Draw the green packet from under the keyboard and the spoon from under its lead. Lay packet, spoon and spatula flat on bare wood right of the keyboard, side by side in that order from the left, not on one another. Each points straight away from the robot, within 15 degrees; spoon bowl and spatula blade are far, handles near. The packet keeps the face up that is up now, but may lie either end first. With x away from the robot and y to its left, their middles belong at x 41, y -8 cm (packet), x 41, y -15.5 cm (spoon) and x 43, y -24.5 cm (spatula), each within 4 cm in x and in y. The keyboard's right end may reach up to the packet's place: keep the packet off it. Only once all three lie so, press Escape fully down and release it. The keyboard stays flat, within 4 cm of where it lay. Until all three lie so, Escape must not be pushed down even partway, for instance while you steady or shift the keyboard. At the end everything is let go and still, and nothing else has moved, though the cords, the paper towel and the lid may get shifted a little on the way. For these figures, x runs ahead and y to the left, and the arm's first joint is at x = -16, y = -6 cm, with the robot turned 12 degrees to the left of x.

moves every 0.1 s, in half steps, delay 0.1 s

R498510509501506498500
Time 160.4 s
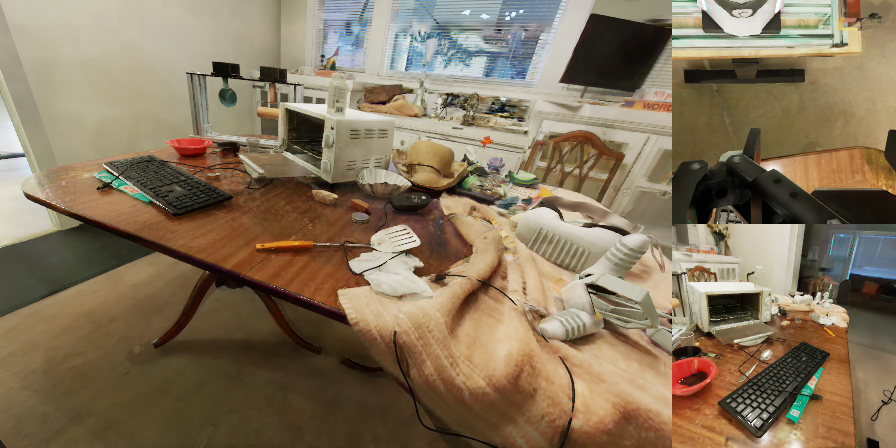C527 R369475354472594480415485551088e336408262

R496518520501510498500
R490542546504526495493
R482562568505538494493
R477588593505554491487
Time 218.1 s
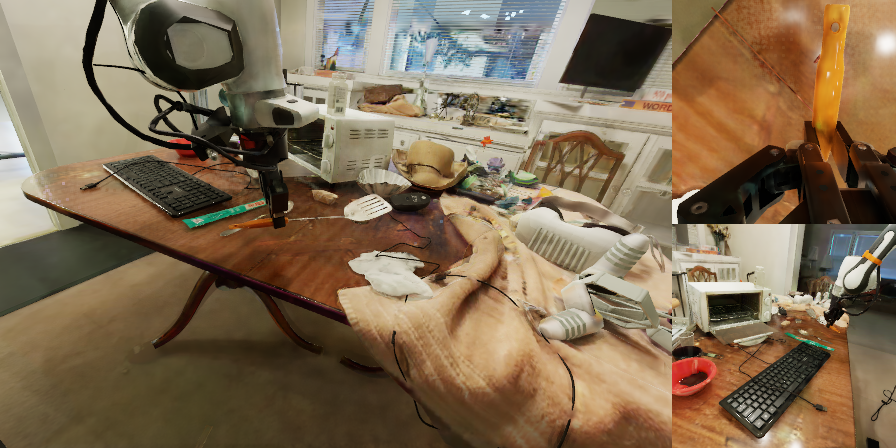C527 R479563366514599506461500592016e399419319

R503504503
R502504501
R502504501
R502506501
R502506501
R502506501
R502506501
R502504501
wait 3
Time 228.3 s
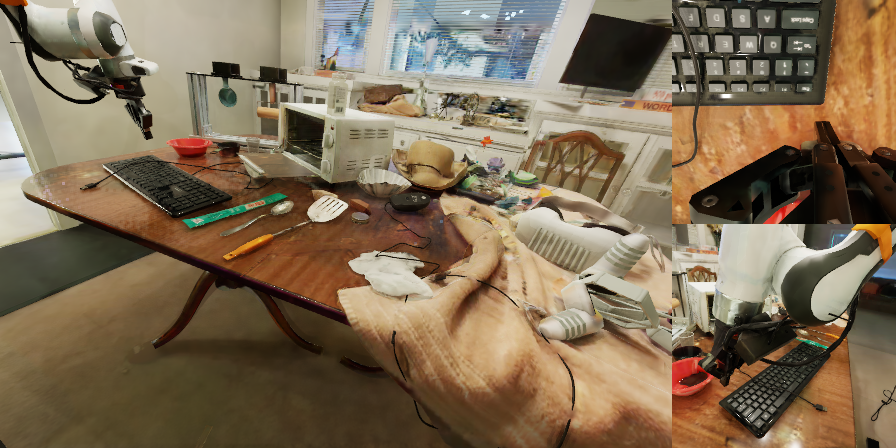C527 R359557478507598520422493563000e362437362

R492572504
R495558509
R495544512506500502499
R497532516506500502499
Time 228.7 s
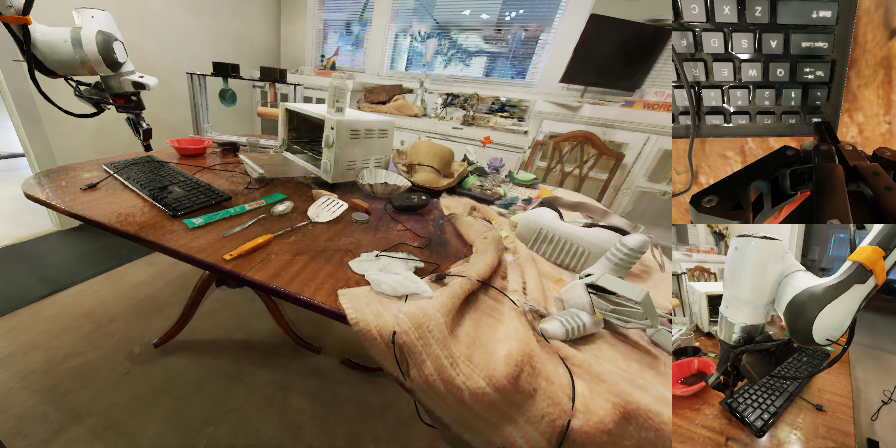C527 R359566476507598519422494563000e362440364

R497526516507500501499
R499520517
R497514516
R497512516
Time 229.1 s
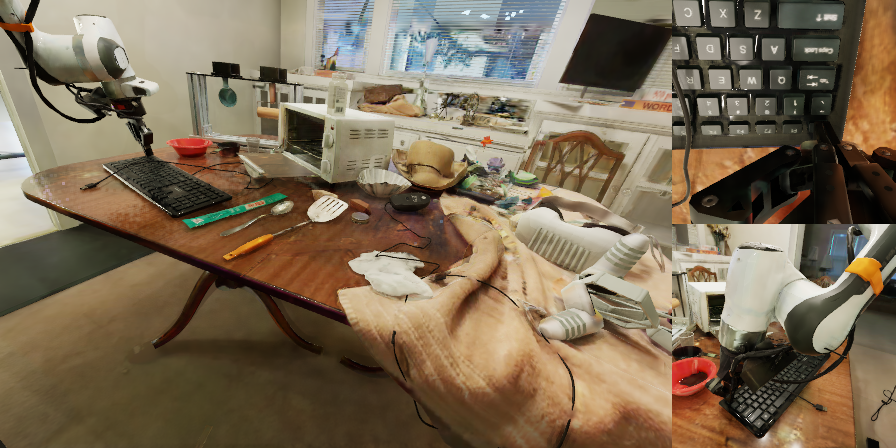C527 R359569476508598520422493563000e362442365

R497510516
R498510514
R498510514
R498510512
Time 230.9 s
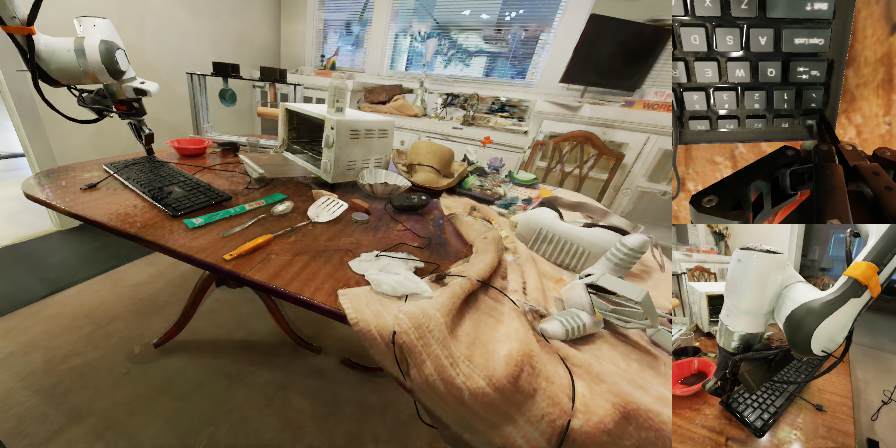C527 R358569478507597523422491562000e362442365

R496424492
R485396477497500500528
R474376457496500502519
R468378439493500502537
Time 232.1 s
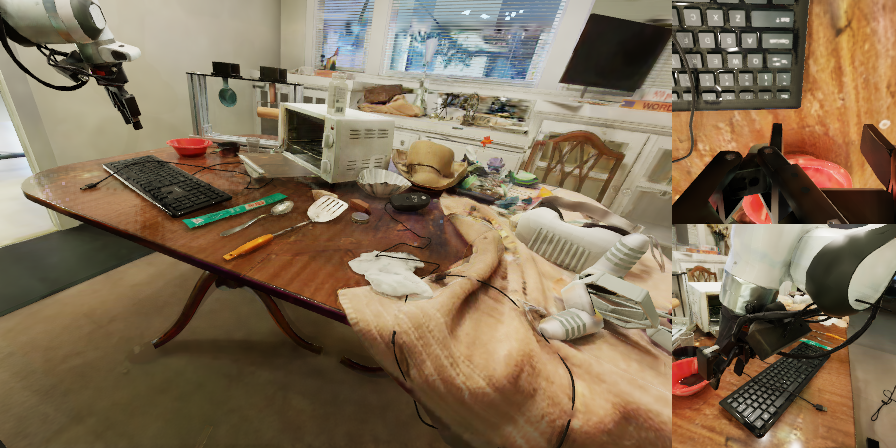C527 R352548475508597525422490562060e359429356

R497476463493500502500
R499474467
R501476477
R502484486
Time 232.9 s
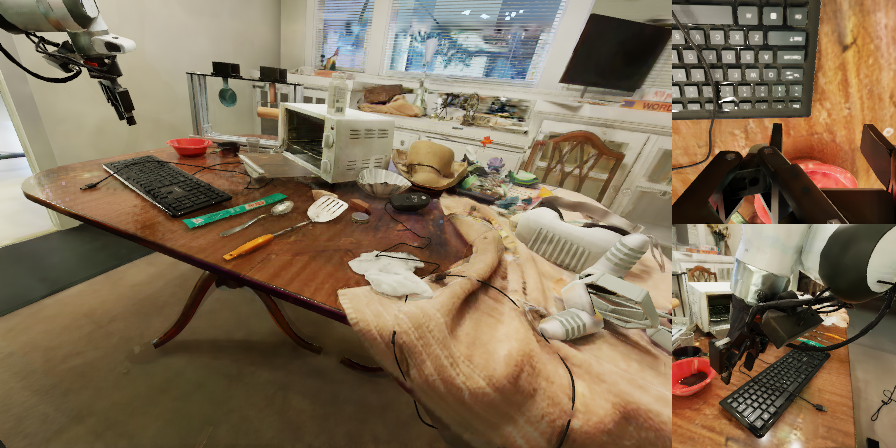C527 R352544469507597521423492563060e359424352

R498506509
R497506510
R497506510
R498506509
R499504510
R499504510
R498502512
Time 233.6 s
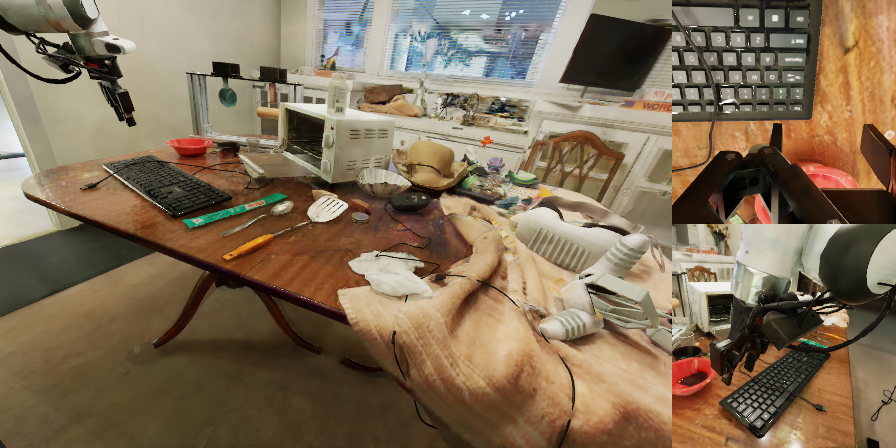C527 R352545469507598521422492562060e359425353

R499500510
R499500507
R499500504
hold
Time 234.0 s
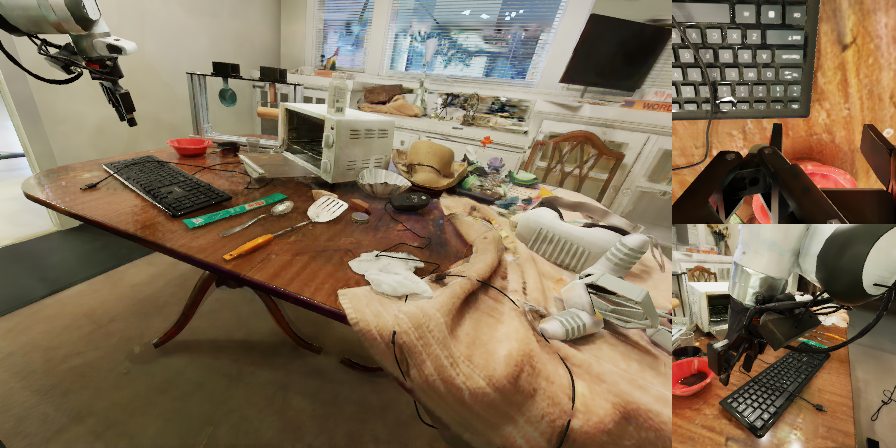C527 R352545470507597521422492563060e360425353

hold
hold
hold
hold
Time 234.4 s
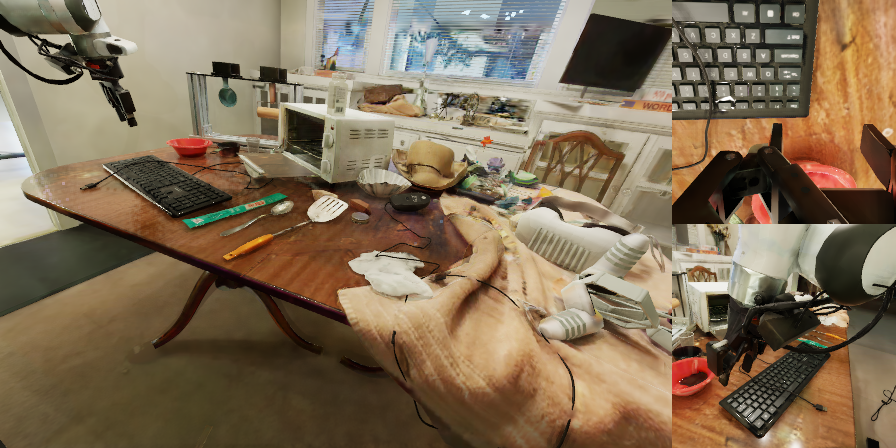C527 R352545470507597521422492563060e360425353

hold
hold
hold
hold
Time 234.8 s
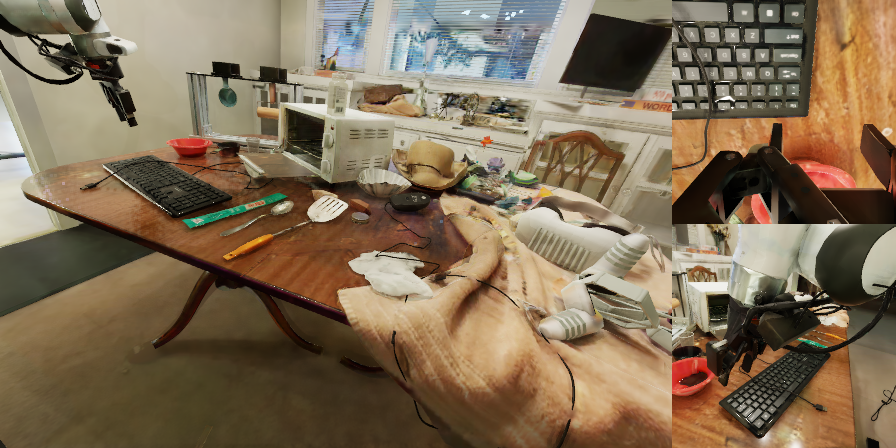C527 R352545471507597522422491563060e360425353

hold
hold
hold
hold
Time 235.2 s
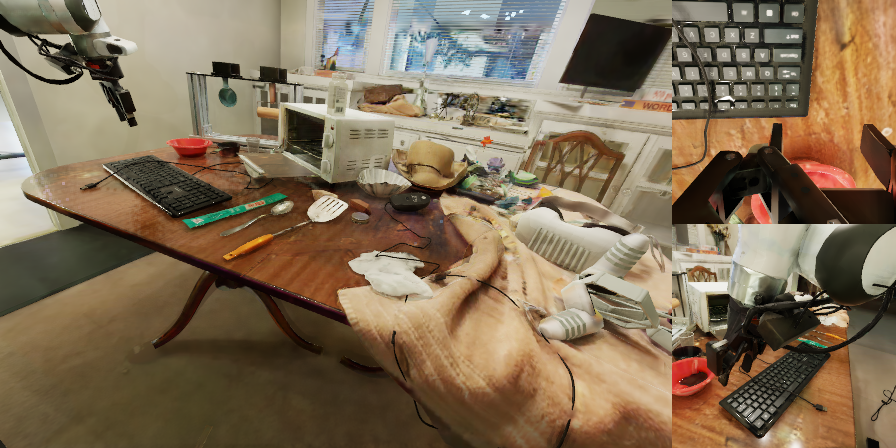C527 R352545471507597522422491563060e360425353

done
